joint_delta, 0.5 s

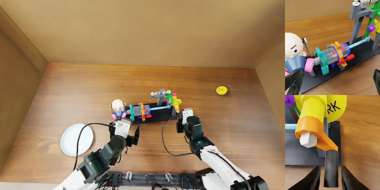R joints 16 69 22 9 6 4, 314 -175 87, 77 13 -63, 16 -99 -1, 29. L joints -45 37 32 -23 -25 -13, 226 109 224, 85 -31 -42, -33 -94 2, 92. Camera 12 40 895, 49 1 -87, 3 -100 0

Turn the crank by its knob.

R499501509499500497493 L500500500500500500501
